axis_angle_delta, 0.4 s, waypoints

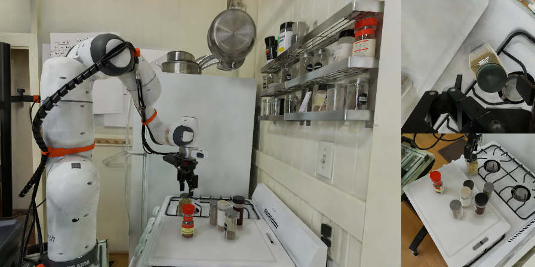R 417 231 123, -1 -1 -100, -16 99 -1, 74. Camera 75 -609 467, 43 90 -7, 90 -42 5

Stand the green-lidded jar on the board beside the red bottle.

position: 0.2 0.5 -1.9; rotation: 0.20 -0.89 -0.40 1.0; gripper: 7.4
